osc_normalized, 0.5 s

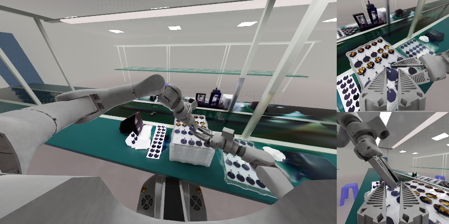R 250 -146 238, 63 78 0, 78 -63 0, 50. L 262 -135 251, 38 -47 -80, -77 -64 0, 39. Base. Camera -236 24 658, 86 1 -51, 1 -100 0

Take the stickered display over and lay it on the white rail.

[0.037, 0.037, 0.008, 0.001, -0.004, 0.000, 0.28, 0.000, 0.000, 0.000, 0.000, 0.000, 0.000, 0.58, 0.000, 0.000, 0.000]
